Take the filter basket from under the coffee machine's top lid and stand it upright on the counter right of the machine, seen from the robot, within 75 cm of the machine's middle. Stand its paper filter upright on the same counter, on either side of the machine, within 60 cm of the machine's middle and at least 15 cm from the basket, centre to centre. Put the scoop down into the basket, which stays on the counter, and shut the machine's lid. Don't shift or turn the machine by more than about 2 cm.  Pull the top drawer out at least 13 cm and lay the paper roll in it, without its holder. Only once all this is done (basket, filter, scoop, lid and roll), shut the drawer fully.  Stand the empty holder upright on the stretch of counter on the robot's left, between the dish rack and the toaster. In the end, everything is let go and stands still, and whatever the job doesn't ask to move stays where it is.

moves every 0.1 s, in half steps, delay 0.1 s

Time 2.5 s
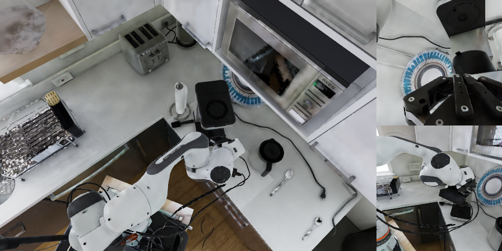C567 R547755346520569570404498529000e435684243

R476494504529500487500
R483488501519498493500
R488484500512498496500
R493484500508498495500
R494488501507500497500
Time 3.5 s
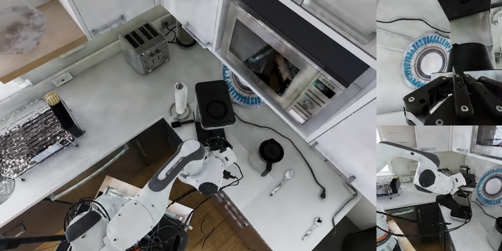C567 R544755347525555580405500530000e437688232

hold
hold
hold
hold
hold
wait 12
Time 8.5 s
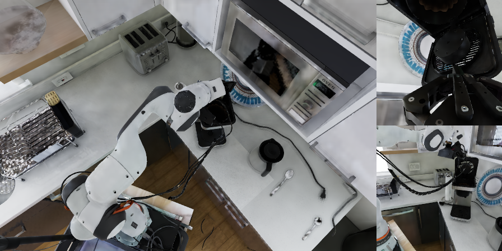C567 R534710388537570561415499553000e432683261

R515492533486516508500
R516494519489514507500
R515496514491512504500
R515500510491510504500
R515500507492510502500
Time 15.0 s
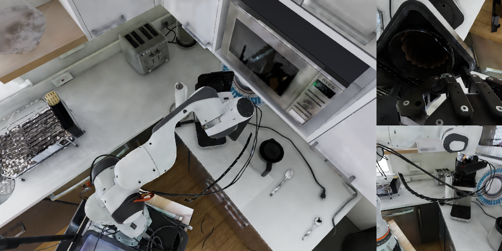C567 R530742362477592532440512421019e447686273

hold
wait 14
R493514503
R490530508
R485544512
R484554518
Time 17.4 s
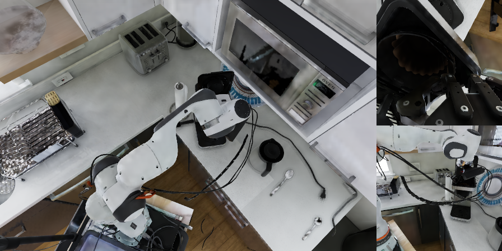C567 R528751364475592530440510420019e447686274

R498510511505502496500
R499506509505502496480
R499506509503500495480
R499504509503500495483
R499504509503500495492
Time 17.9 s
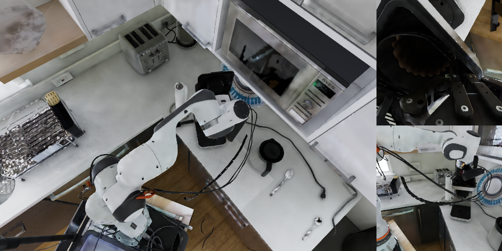C567 R528752365475592530440510421006e447686274

R497506505502500497495
R498506503501500498495
R498506503500500500495
R498506503
R498506503
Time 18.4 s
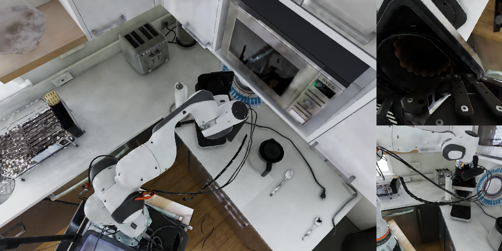C567 R528752365477592532440512421004e446685273

R498506503
R498506503
R498506503
R498506503
R498506503
R498506503
R498506503
R498506503
R498506503
R498506503
R498486503
R498468503
R499446502
R498424499
R499402490
R502388482
R504378474
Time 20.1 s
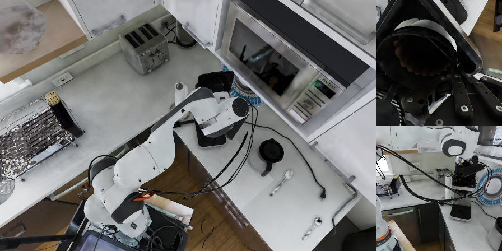C567 R527745366477592532441513420004e446685273

R511374467
R516364458
R521356452494504501495
R523360444494510501495
R529372443494518501496
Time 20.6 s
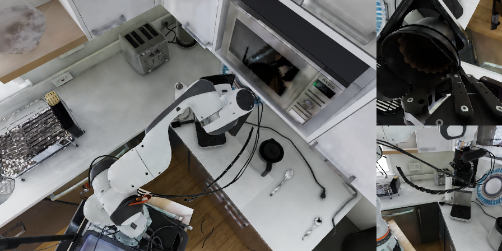C567 R526724361477592533442514420004e446685271

R542414432496540502496
R551450419495558504496
R555478405495572504496
R555492393496580502496
R551502392499584502496
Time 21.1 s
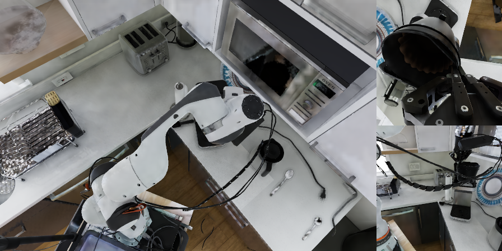C567 R534712349486592537422513438004e445684267

R544508391499586502496
R544526400501586503496
R545544408501586506496
R550570423503586507496
R553588434502586508496
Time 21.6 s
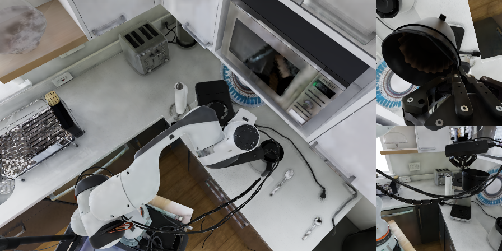C567 R544716333504591540402511485004e436683257

R558612449502586508496
R561628458503586511496
R566640466504586512496
R569646468506586513496
R576650469504586512496
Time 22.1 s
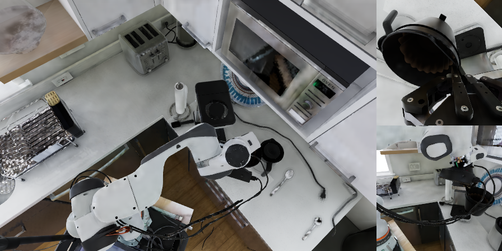C567 R555740327518591538407503536004e433683255

R581652473504586512496
R584652475506586513496
R589652475506584513496
R588638472511580516496
R586626471516574517496
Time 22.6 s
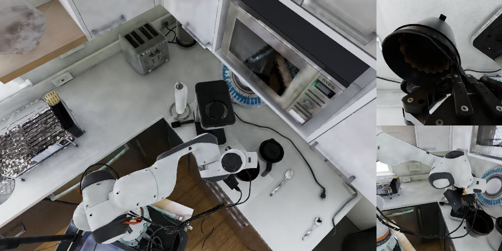C567 R566771323528591531437493577004e440683261

R581600465528564520496
R576578460538554522496
R568546448553540521496
R565518441561528519496
R562496438569518517496
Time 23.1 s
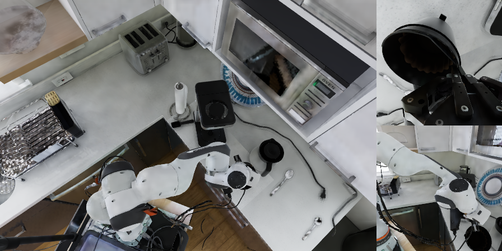C567 R574791318527587541470467590004e452686269

R558482442574512518496
R558474444578508515496
R557474446579508514496
R559478447579506514496
R558482444579506514496
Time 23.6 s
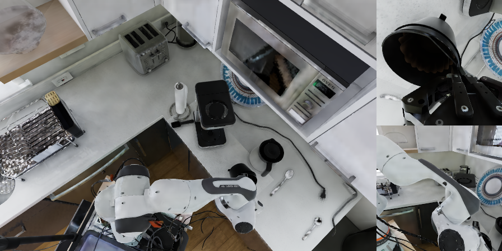C567 R578791306524563574486427567004e461689266

R559484443579506514496
R561486439580506512496
R557492434578504511496
R553496430575502509496
R547500425571498507496
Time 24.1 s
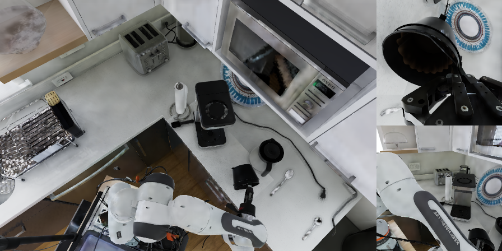C567 R583791296525523594498403524004e477699260

R543502423571496507496
R541502419571494504496
R537502417572494505496
R535500425563494504496
R531496435554494503496
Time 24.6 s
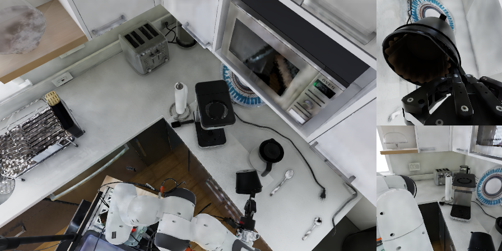C567 R586794284528485595503401483004e494715251

R527488453537492502496
R522480469523492500496
R518472478515492498496
R516468482511492497496
R512468481511492497496
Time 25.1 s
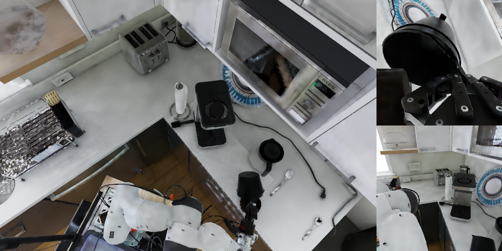C567 R588797279528471591505405468004e500725245

R511472479510494499496
R510480480508496498496
R507490485506496499496
R504498493
hold
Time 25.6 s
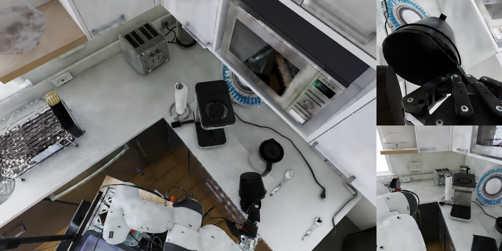C567 R590793276526467591505407464004e500726243

R500502504
R500500504
hold
hold
hold
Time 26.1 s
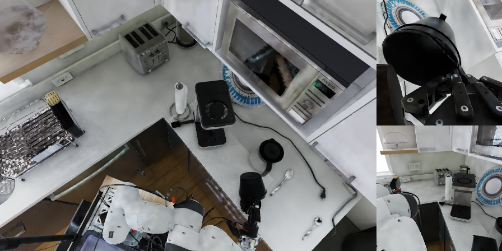C567 R590793276525466591505407464004e500727244

hold
R494498517487502499496
R492496535476502497496
R488494565452502494496
R481490594434502492496
R474484613422502489496
R465476620417502486496
R458476617415504485496
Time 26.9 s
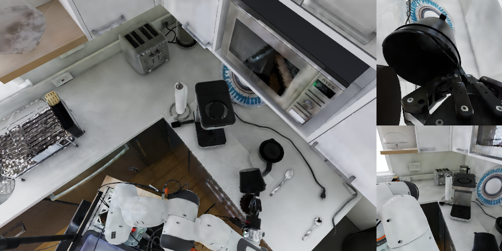C567 R591793289523492597503400491004e495717252

R453480610415504485496
R445488595416504483496
R441494583418502484496
R435504559420500485496
R430512544421498484496
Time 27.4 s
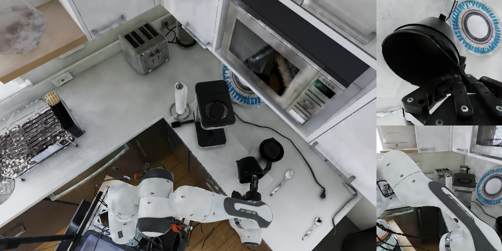C567 R589790311524539589494409542004e475697266

R430520529421498484496
R430522522421498484496
R431522520422496482496
R432518522422496482496
R435516521423494480496
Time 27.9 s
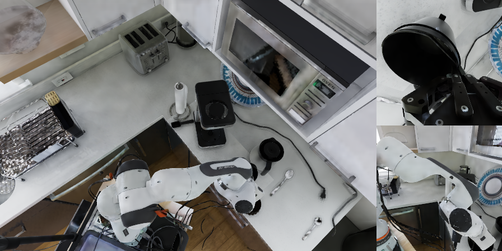C567 R580794319527576560486442580004e460689271

R440516517428494483496
R451514510448496484496
R456512506455496486496
R467506500465496488496
R464504506461494487496
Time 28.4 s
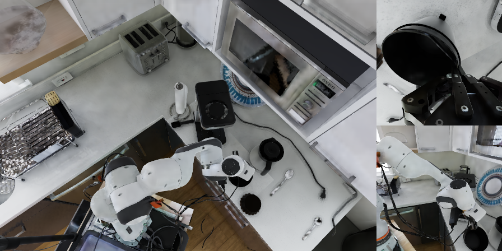C567 R572798324531591526481479596004e454687273

R468500506467494489496
R468510510465494488496
R467524515464494489496
R471538513469494493496
R478548512474496496496
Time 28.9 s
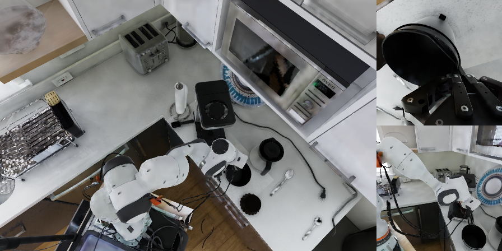C567 R568800327538593505480503598004e453687274

R487546506482496498496
R494538501487496499496
R500528500491496499496
R500528496493496500496
R499524494496494500496
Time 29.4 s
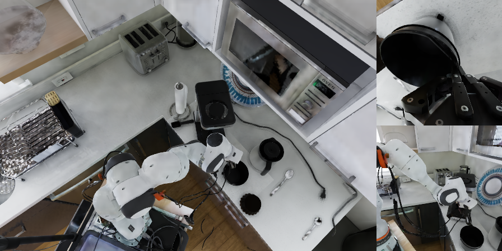C567 R566806329539592498480510597004e455689277

R498520496496494500496
R498518499496494500496
R497516501496494500496
R497514501496494500496
R497514501496494500496
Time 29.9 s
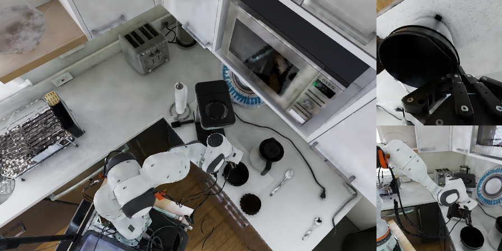C567 R567807328539592498480511597004e455689278

R497514501
R497512501
R497510501
R498510499
R498510499
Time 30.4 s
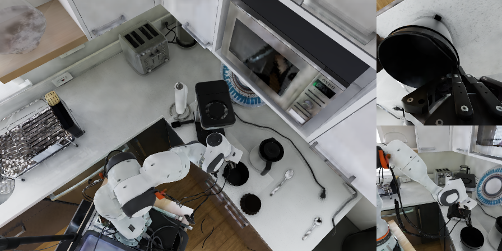C567 R566808328539592497478513597004e456689278

R498510499500498500514
R498510499500498500505
R498510499
hold
R498492503
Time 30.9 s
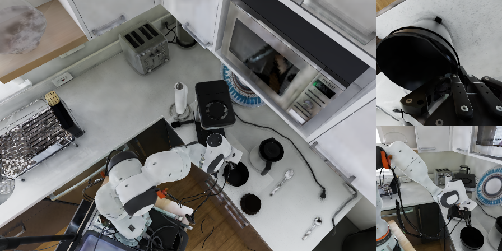C567 R566810328539592496478513597009e457690279

R499486502
R499486502
R497486501
R497486501
R496488500
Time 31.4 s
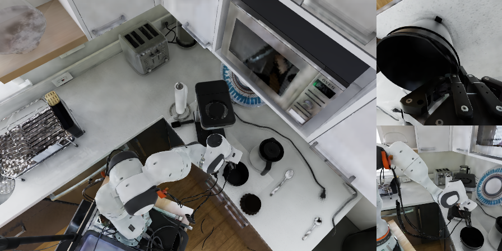C567 R567810328539592497478513597009e457690279

R497494498
R495492497499500502509
R493488496498498503509
R494464494499496506507
R495442492497494508500
